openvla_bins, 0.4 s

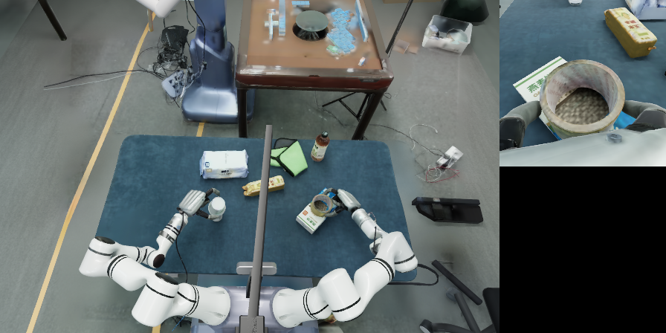R 344 171 1340, -81 29 51, 1 -87 50, 88, tips -6 76 141, -10 152 145, -19 82 91, -37 86 78, -52 84 64. L -143 161 1234, 75 24 62, 3 -94 33, 81, tips -37 75 138, -38 144 158, -7 83 92, 3 93 75, 22 93 73. Camera 1331, 0 -51 -86

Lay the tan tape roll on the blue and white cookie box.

133 126 125 128 128 128 233 128 128 128 128 128 128 128 128 128 128 128 128 128 128 128 123 127 125 128 128 128 237 128 127 128 128 129 128 128 128 128 128 128 128 128 128 128
